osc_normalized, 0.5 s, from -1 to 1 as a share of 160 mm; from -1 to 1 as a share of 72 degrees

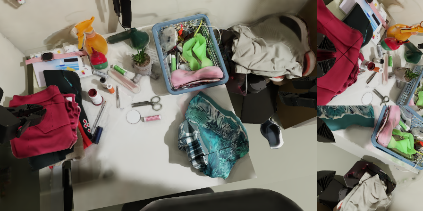R 332 -376 203, 45 21 -87, 43 -90 0, 50. L 409 334 163, 42 -44 -79, -73 -68 -1, 10. Camera 157 29 820, 30 -6 -95, -18 -98 0

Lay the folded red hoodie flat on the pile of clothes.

[0.000, 0.000, 0.000, 0.000, 0.000, 0.000, -0.06, -0.002, 0.003, 0.000, 0.002, -0.001, 0.002, 0.04]
